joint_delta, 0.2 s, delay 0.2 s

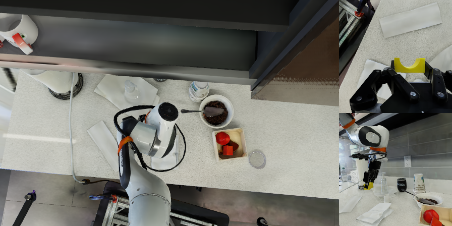R joints 11 -15 5 -147 24 123 55, 354 174 138, -22 27 -94, 82 58 -2, 62. Camera 232 20 1462, 19 5 -98, 27 -96 0

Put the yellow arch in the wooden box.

R450507442514461477425461
